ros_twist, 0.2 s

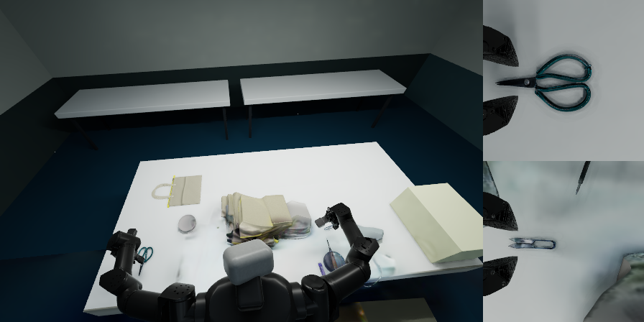R 442 -636 61, 9 -27 -96, 96 30 0, 36. L 319 675 62, -5 1 -100, -7 -100 -1, 42. Camera -70 12 1349, 68 -4 -73, -9 -100 -3

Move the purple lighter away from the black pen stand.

right_twist: {linear: {x: -0.004, y: -0.058, z: 0.032}, angular: {x: -0.21, y: -0.03, z: 0.18}}
right_gripper: {position: 0.038}
left_twist: {linear: {x: 0.000, y: 0.000, z: 0.000}, angular: {x: 0.00, y: 0.00, z: 0.00}}
left_gripper: {position: 0.042}
